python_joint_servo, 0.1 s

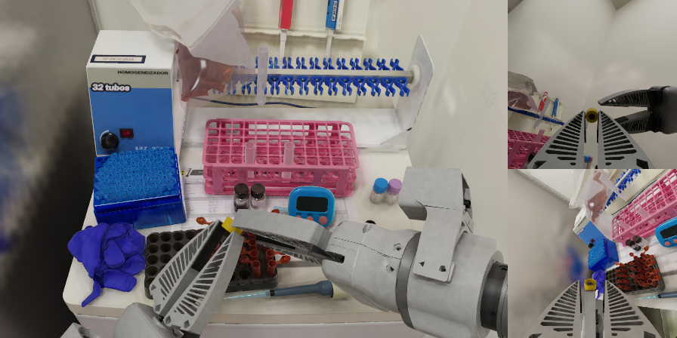R joints -70 -2 5 -118 104 -69 -48, 521 30 183, 55 72 -42, 9 -55 -83, 39. L joints 72 -2 -5 -55 -40 -33 -75, 522 68 163, 66 -59 47, -75 -59 30, 21. Camera 230 53 612, 66 -4 -75, -4 -100 2
right.servo_j([-1.224, -0.034, 0.092, -2.057, 1.809, -1.208, -0.835])
right.gripper.move(0.039)
left.servo_j([1.253, -0.027, -0.084, -0.965, -0.692, -0.584, -1.306])
left.gripper.move(0.021)

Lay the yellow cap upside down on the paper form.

right.servo_j([-1.215, -0.036, 0.094, -2.054, 1.849, -1.212, -0.871])
right.gripper.move(0.040)
left.gripper.move(0.018)
